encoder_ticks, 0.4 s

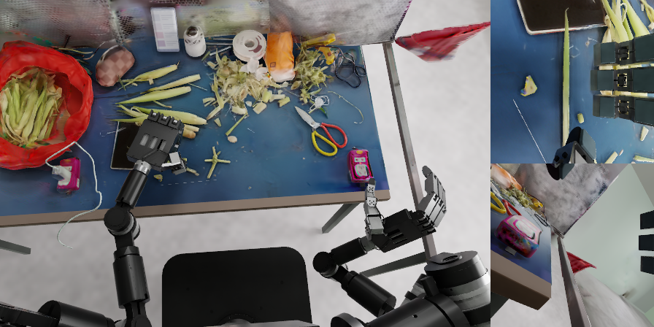R joints 97 -74 -123 -50 87 -126 -8, 349 -462 131, 94 2 -34, -1 100 3, 114, tips -112 -40 144, -161 -173 131, -136 -195 131, -109 -214 123. L joints -83 -113 -120 103 -65 -35 -80, 508 140 61, -8 2 -100, 96 27 -7, 25, tips -111 69 128, -98 99 127, -73 116 126, -51 136 119. Camera 51 -39 1196, 34 -2 -94, -7 -100 0
3149,1206,651,1482,3038,614,1952,114,-112,-40,144,-161,-173,131,-136,-195,131,-109,-214,123,1109,757,680,3218,1306,1655,1134,25,-111,69,128,-98,99,127,-73,116,126,-51,136,119

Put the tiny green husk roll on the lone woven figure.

3149,1206,651,1482,3038,614,1952,114,-112,-40,144,-161,-173,131,-136,-195,131,-109,-214,123,1112,753,719,3183,1302,1746,1120,24,-111,68,129,-97,98,126,-73,116,126,-51,136,119
